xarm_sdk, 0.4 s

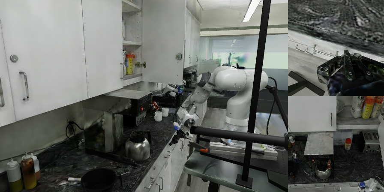R 525 -338 -76, 57 30 -76, 44 -90 -2, 0. Camera -89 1089 699, 52 -83 -22, -85 -53 0
arm.set_servo_cartesian([525.4, -337.8, -75.6, -178.5, -40.2, 25.2])
arm.set_gripper_position(2)

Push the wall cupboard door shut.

arm.set_servo_cartesian([497.1, -366.2, 19.9, -181.4, -42.9, 36.1])
arm.set_gripper_position(0)
